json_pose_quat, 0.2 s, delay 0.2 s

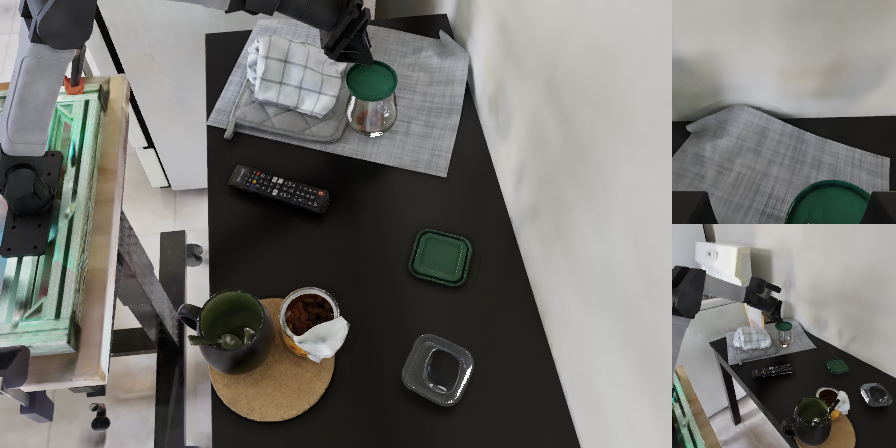R 560 182 136, 85 0 -52, 0 -100 0, 33. Camera 448 -585 880, 4 51 -86, 100 -8 0
{"arm": {"position": [0.560, 0.182, 0.136], "rotation": [0.002, 0.871, 0.000, 0.491], "gripper": 0.033}}

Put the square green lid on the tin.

{"arm": {"position": [0.558, 0.176, 0.184], "rotation": [-0.012, 0.852, -0.010, 0.524], "gripper": 0.032}}
